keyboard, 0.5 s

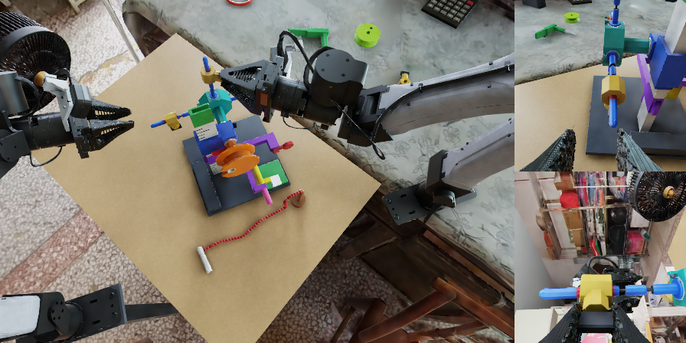R -61 453 352, -94 0 33, -2 100 -6, 21. L -258 515 313, 87 32 37, 40 -2 -92, 29. Camera 709, -2 93 37, 100 2 0

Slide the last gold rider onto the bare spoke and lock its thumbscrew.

R> f4 l1 x12 L> d35 r49 w21 i1 l4
